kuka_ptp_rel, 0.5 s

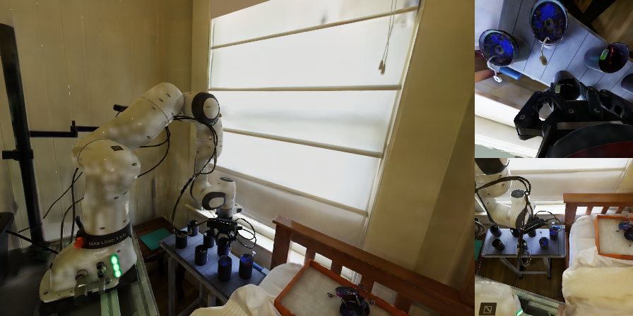R joints 15 46 -2 -131 16 179 -45, 464 83 -81, 2 0 -100, -70 71 -1, 62. Camera -13 -613 556, 59 78 -22, 81 -58 7

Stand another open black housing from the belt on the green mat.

PTP_REL {A1 14.92, A2 -11.61, A3 -4.45, A4 -6.31, A5 -2.50, A6 -6.11, A7 13.68}
GRIP(21.5)
